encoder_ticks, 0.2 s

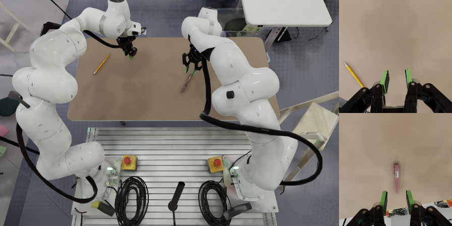R joints 53 38 -43 -87 42 91 30, 533 -109 68, -42 21 -88, -45 -89 0, 35. L joints 17 24 -38 -96 18 111 15, 618 246 113, -6 4 -100, -65 -76 0, 32. Camera -146 5 1041, 40 1 -92, 0 -100 -1
2655,2478,1561,1057,2526,3081,2391,35,2246,2322,1619,957,2250,3311,2219,32

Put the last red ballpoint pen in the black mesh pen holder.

2656,2475,1561,1055,2523,3081,2393,35,2203,2430,1680,1132,2299,3161,2219,34
